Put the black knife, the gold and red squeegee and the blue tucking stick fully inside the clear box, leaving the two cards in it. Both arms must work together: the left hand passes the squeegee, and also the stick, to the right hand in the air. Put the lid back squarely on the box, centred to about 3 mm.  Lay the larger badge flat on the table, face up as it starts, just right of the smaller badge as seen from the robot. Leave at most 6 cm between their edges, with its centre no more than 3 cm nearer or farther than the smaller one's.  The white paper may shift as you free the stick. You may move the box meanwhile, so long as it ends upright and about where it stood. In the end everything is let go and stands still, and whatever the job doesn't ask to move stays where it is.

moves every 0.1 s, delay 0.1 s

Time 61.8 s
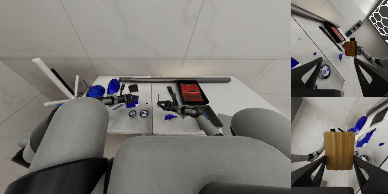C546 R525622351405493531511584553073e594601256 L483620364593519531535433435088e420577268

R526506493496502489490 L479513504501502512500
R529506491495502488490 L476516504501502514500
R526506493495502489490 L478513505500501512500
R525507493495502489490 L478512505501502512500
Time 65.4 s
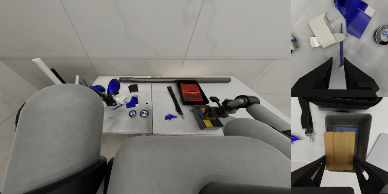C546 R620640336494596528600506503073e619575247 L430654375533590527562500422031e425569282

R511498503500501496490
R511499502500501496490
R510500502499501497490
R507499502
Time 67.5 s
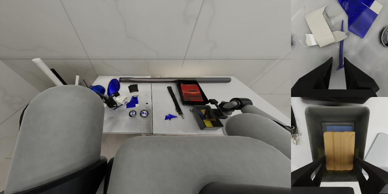C546 R626648337500597525600499501072e620573252 L430659374531591529566502425031e426572282

R497524503e493514502 L500513498
R496518504e493514501 L500510500
R496512503 L502505500
R496508503 L501503499
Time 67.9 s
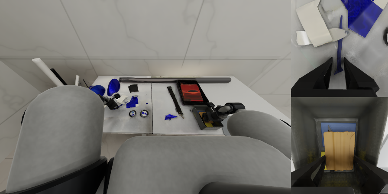C546 R627658338501597525600499500073e617577254 L431664373531591529567500426031e428574282

R496504502 L500502499500499500474
R496502502 L500502499500499500474
R496501501 L500502499500499500488
R497501501 L500503498499499499494
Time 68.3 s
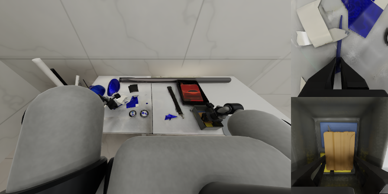C546 R627660338501597525600499500073e617578254 L431664374531591529567501426012e428574282

R496501501 L500503498499500500494
R496501501 L501502499500500500494
R497501501501499501514
R498501501501499501512 L499502498
R499501499500500500508 L499502498
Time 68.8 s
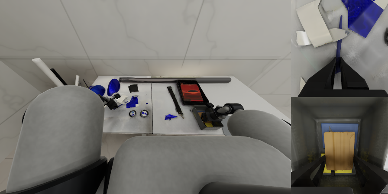C546 R626660338499597526600500501074e617578254 L431664374531590529567501426012e428575282

L499502498
R499502499 L500502499
R500502498
L500498498
L500495497
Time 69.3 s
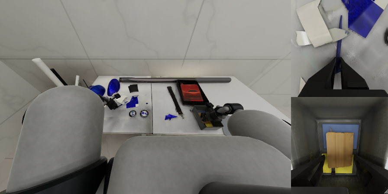C546 R626660339499596527600501501083e617578254 L431664374531590529568501426012e428575282

R500497500 L499494491
R500493501 L497492487
R500484500 L494493478
R500478498 L493494472
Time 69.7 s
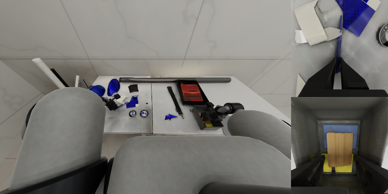C546 R626658339499596527600501501083e617577254 L433662369532590529568500426012e423572277

R500470498 L489487470
R499467497 L487479471
R499470497e501500495 L486472478
R499475497e500502496 L487468485
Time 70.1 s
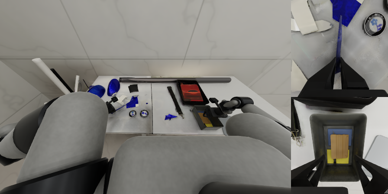C546 R626644339500596527600500501083e619575252 L431657357533590529568499426012e415564269

R497490497 L492480493
R497500497 L495492499
R498503498 L499498502
R498503498 L501499502
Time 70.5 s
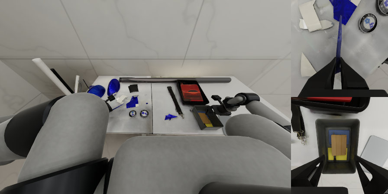C546 R627639339500596527600499501083e619575251 L428650354531591529568500426012e412556266

L501498502
L500498502
R498501499 L500499502
L501500502
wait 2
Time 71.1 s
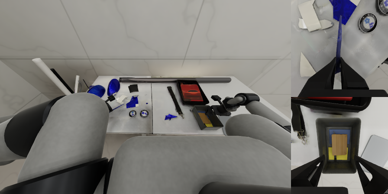C546 R626639338500596527600500501083e619575251 L428650354531591529568500426012e412556266

hold
R490497500502498505500 L507496504500500495490
R480492500504497509500 L515493506499499490490
R471489501505496513500 L523490509499499485490
R466488501506495516500 L526487513499498483490
R476493500504496511500 L518491510500499489490
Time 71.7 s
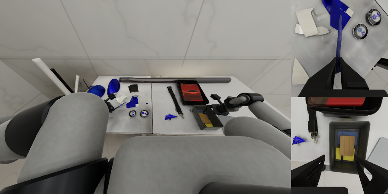C546 R618635339485594531599514505083e619576248 L434647355544586528568488428012e412558267

R475495502504496511460e502497494 L518491509500499489490
R468492506506496514460e502498495 L523489510499499485490
R475492505505496511472 L519491510500499488490
R476494508505496511492 L519491510500499488490
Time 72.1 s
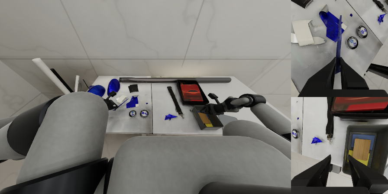C546 R606632339467588536595530512044e619576245 L442644359557577528566476429012e414560268

R470493511506496513500 L522489510499499485490
R473493510505497511500 L519490509500499487490
R472491511505496512500 L520489510500499487490
R468489514507495514500 L522488511499498485490
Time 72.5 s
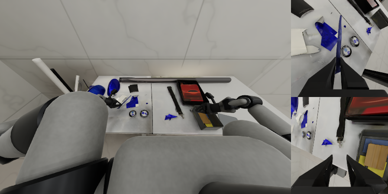C546 R596631341453579538588544518039e618577245 L450640362569566528562464431012e415564270

R474490512506497511500 L519491509499499488490
R474491512506497511500 L520490508500499488490
R468489514507496514500 L521488510499498485490
R474490512506496512500 L518491508499499487490
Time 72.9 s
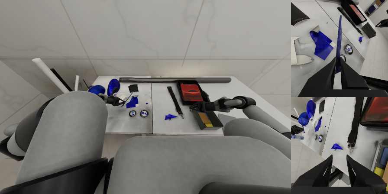C546 R584628345438567540578557526039e617578246 L457636366580553529556453432012e418568272

R476489512506497511500 L522492505499499488490
R471488514507496513500 L526487505499498486490
R476492512506497511500 L522489504499499488490
R481492513506498510500e492512506 L525491497499499488490
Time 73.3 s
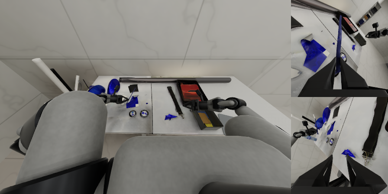C546 R571625348424552539564569534039e616581249 L466631369587539531549443434012e420572273

R478491514507498511500e491513508 L530486494499499487490
R475492513506497511500 L530488493499499488490
R477492512506497511500 L528488493499499489490
R479490514507497511500 L531487492499499488490
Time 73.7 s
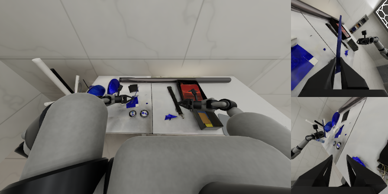C546 R561622351415536539551575542039e613585251 L477626367592524531539434436012e421575271

R476491513506497511500 L533485492499499488490e505518490
R487495509504499506500 L519491495499499493490e504514493
R487494509505499507500 L520492494499499492490
R480493510506497510500 L526489493499498490490
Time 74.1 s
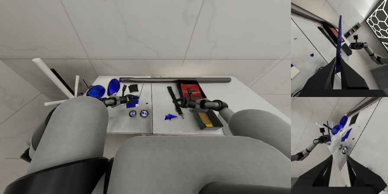C546 R552620354410523537540579547039e610588254 L488620364594512532531429436012e422579269

R474493511505496512500 L533485491499499488490
R473491513506497512500 L530486493500499488490
R471488515508497513500 L526489493499499489490
R476491511506497511500 L520493494499499492490
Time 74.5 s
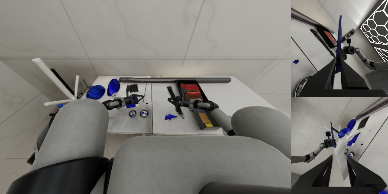C546 R541617357406504533522581554039e604593259 L499615361594498534521424438012e425584266

R476492512506497511500 L510496497500499496490
R472491513507497513500 L502499500
R475491511506497511500
R478492509506497509500
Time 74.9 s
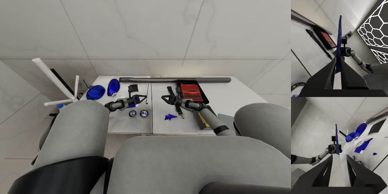C546 R530614361405485528505580560039e597597265 L503613360594494534517423439012e426586265

R480494510506497509500
R481494509505498508500
R483495507504498507500
R492496505503499504500
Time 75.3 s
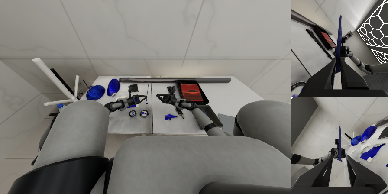C546 R522612363407472524493576564039e590599270 L503614360594494535517423439012e426587265

R494498504503499503500
R493498504503499503500
R492499504502499503500
R493498503503499502500
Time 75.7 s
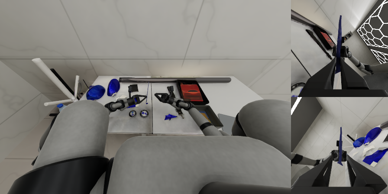C546 R518611365409466522488574566039e586600272 L503613360594493535517423439012e426587265

R494498503503499502500
R493499503502499502500
R493499503502499502500
R497500502
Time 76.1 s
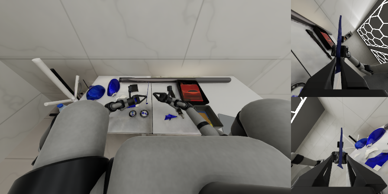C546 R516610366410462521485573566039e584601274 L503613360594493535517423439012e426587265

R500500502
hold
hold
hold
hold
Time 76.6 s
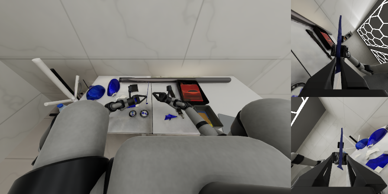C546 R515610366410461520483572567039e583601275 L503613360594493535517423439012e426587265

hold
hold
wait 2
R493501500
R486500501500499499500
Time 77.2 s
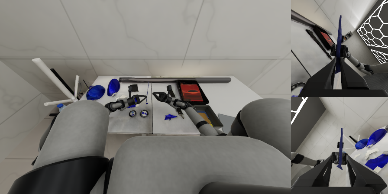C546 R515610366410461519484572568039e583600275 L503613360594493535517423439012e426587265

R479499501499498498500
R479498503
R481498502
R483500500
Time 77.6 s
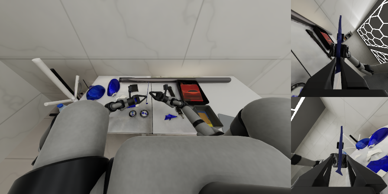C546 R508608367409462518483572568039e580601277 L503613360594493535517423439012e426587265

R488500500
R491500500
R495501500
R497502499
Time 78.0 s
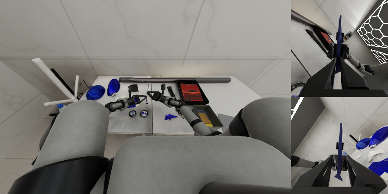C546 R504608367409462518483572567039e578601277 L503613360594493535517423439012e426587265

R499502500499500499467
R499502500499500499467
R499502500499500499481
R499501500499500499495
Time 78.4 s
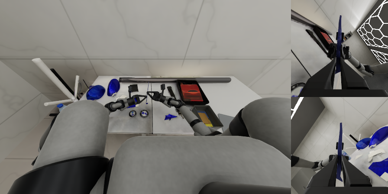C546 R503608367409463518483572567012e578601277 L503613360594493535517423439012e426587265

R499502500499500499495
R499501500500500500495
L500500500500500500529
L500500500500501500529
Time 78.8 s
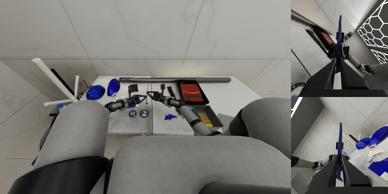C546 R503608367409463518484573567012e578601277 L503614360593493535517423439015e426587265

L500500500500501500522
hold
hold
hold
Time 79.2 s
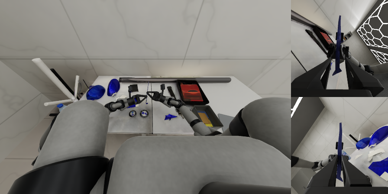C546 R503608367409463518484573567012e578601277 L503613360594493535517423439038e426587265

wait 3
R511503499499500499490 L487499500
R522505499 L475496500
R529508497498501496490 L464496501
R531507496497503494490 L462497500
R529507495496503493490 L463497499
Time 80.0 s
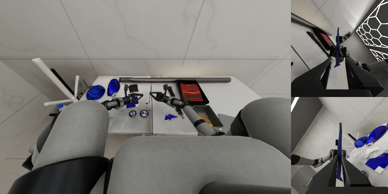C546 R509610366408466518486574566012e582600276 L496610361594492534516423438038e423584265

R532511492495504490490 L465497498
R535513491494505486490 L467497498
R528510492495503489490 L475499499
R528510491494503490490 L487502499
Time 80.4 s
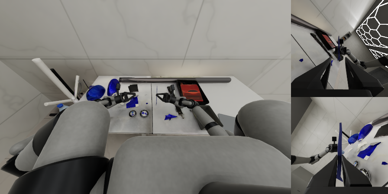C546 R522612364405483526503578562012e592598269 L481607360594492534516423438039e418577263

R532511490493505488490 L497502499
R528510491495504489490 L499501499
R527511490495503489490 L499502499
R530511489494504487490 L498502499
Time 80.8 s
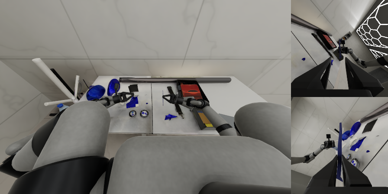C546 R534616362405500532519580557012e600595264 L479607360594492534516423438039e418576263

R527509492495504489490 L499502499
R527509491494503489490e510495488
R530510489493504488490e511494487
R526509491495504490490
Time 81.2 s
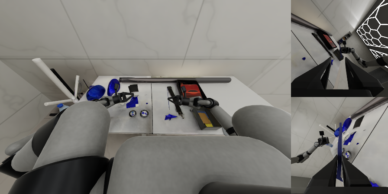C546 R545619359409519537536579549012e605592259 L479608360594493534516423438039e418576263

R525510490495503490490
R530511488494504488490
R526509490495503489490
R525509490494503489490
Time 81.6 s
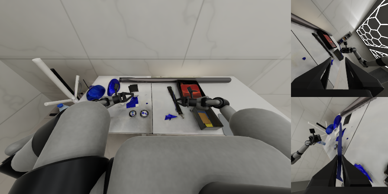C546 R557622356416536541552574542012e610588255 L479608360594493534516423438039e418576263

R529509489493504488490
R526508491495503489490
R524509490495503489490
R529510488494504488490
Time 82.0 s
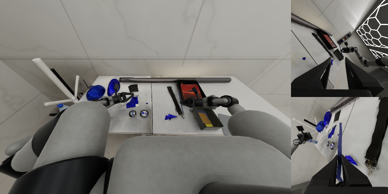C546 R568624354424550542564568535012e613585253 L479608360594493534516423438039e418576263

R525509490495503490490
R524508490495503490490
R529509489494504487490
R526508491495503489490
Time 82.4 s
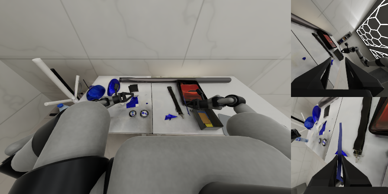C546 R580628351438566542578557525012e615582251 L479608360594493534516423438039e418576263

R524508490495503490490
R530510489493504488490e501499497
R525508490494503490490
R527508492495504489490
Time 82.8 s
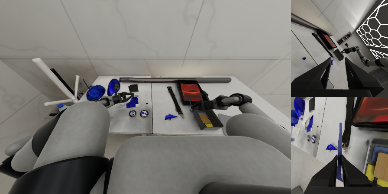C546 R591631347451578539587546518012e616581250 L479608360594493534516423438039e418576263

R534509492495505486490
R529509492495504488490
R530509491495504489490
R535509490494504487490e507489500
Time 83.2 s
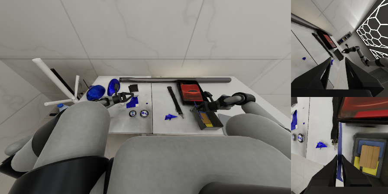C546 R601634345467587537594532511012e616580250 L479608360594493534516423438039e418576263

R532508491495504488490e507488501
R528507494495503490490
R527508496496503491490
R528507498496504491490
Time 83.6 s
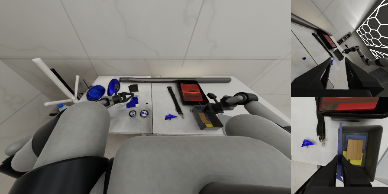C546 R613637341483593532598517504012e618576250 L479608360594493534516423438039e418576263

R524502501498503492490
R519501501499502494490
R516502500498502495490
R514502501499501495490
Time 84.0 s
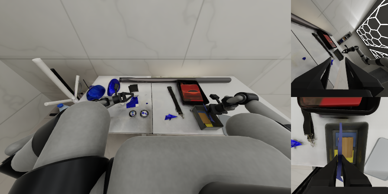C546 R622639341492595529600508500012e619574252 L479608360594493534516423438039e418576263

R513500502500501496490
R511500502500501497490
R510501501499501497490
R510500501499501497490
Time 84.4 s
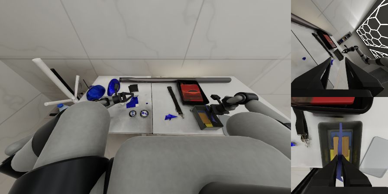C546 R625640341497596528600504499012e620573253 L479608360594493534516423438039e418576263

R510499502500501497490
R508499502
R505500501
R503499501
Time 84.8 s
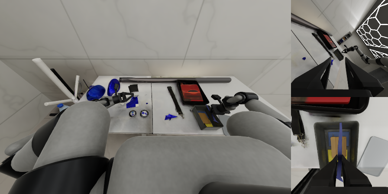C546 R627640341499596527600501498012e620572254 L479608360594493534516423438039e418576263

R502499501
R502499501
R502500501
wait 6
R499508497501500500490
R499515495503500500490
R497530491503500500490
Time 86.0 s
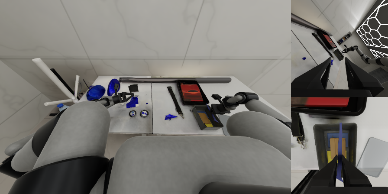C546 R629641342501596529600500497012e620573254 L479608360594493534516423438039e418576263

R495539492
R494528495
R497521497e494513499
R499519503e493513501
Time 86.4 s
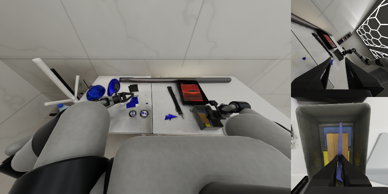C546 R628653338501596529600500497012e619576251 L479608360594493534516423438039e418576263

R497519502
R495514499
R498504503
R499501503
